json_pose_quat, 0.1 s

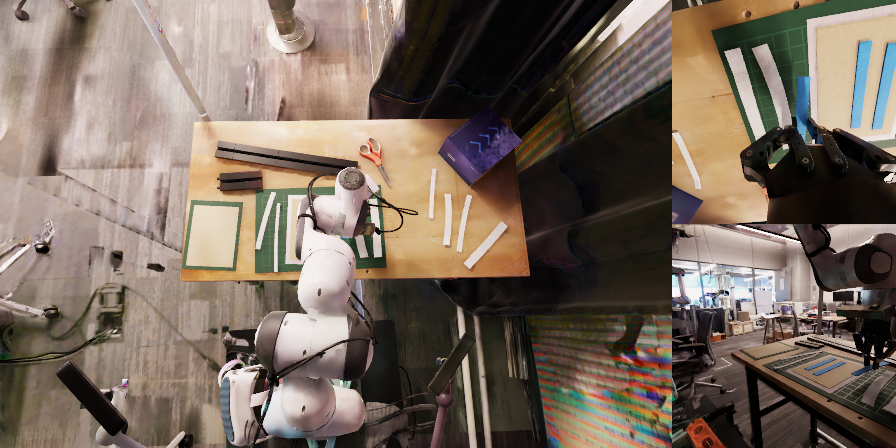R 562 -113 52, -1 2 -100, 19 98 2, 19. Camera 225 -60 1308, 24 -1 -97, -3 -100 0
{"arm": {"position": [0.562, -0.113, 0.052], "rotation": [0.006, -0.095, -0.995, -0.010], "gripper": 0.019}}

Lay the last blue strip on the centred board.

{"arm": {"position": [0.538, -0.082, 0.063], "rotation": [0.001, -0.061, -0.998, -0.001], "gripper": 0.000}}
